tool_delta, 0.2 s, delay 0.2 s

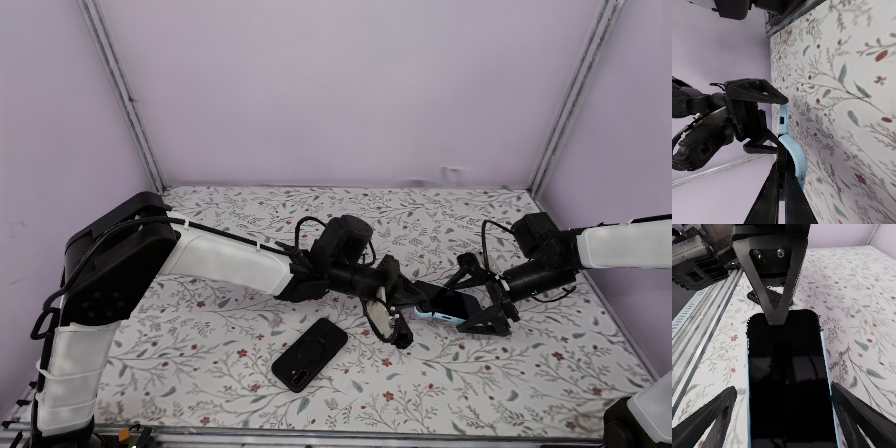R 219 546 412, -84 54 -1, 1 4 100, 90. L 144 518 409, 91 42 2, -42 91 -3, 8. Camera 643, -1 64 77, 100 1 0

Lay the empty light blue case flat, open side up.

R509505500499502496494 L500500500500500500492
